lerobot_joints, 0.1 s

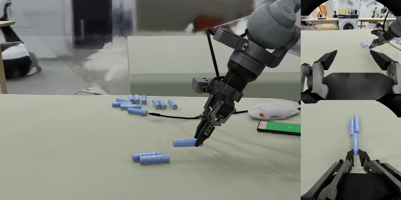R joints 11 72 -74 82 123 -14 55, 580 23 44, 50 8 -86, 18 -98 1, 18. L joints 100 -73 -29 -129 -13 13 -2, 415 207 170, 95 -15 -27, -15 -99 2, 98. Camera 627 888 364, 6 -97 -25, -100 -7 0
{"right_j1.pos": 10.9, "right_j2.pos": 71.9, "right_j3.pos": -73.8, "right_j4.pos": 82.2, "right_j5.pos": 122.7, "right_j6.pos": -14.1, "right_j7.pos": 55.3, "right_grip.pos": 18, "left_j1.pos": 100.1, "left_j2.pos": -72.6, "left_j3.pos": -29.3, "left_j4.pos": -129.4, "left_j5.pos": -13.0, "left_j6.pos": 12.5, "left_j7.pos": -2.4, "left_grip.pos": 100}

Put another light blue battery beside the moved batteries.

{"right_j1.pos": 8.1, "right_j2.pos": 74.0, "right_j3.pos": -73.2, "right_j4.pos": 79.6, "right_j5.pos": 121.0, "right_j6.pos": -13.5, "right_j7.pos": 55.0, "right_grip.pos": 11, "left_j1.pos": 100.1, "left_j2.pos": -72.6, "left_j3.pos": -29.3, "left_j4.pos": -129.4, "left_j5.pos": -13.0, "left_j6.pos": 12.5, "left_j7.pos": -2.4, "left_grip.pos": 100}
